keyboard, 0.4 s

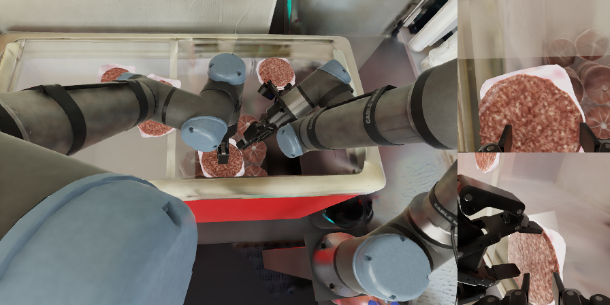R 93 711 296, -69 61 -39, 53 79 31, 26. L 31 733 283, 1 98 -18, -4 18 98, 70. Camera 722, 7 93 36, 100 -7 0

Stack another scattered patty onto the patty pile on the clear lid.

R> f4 x1 L> d1 f1 s2 x1
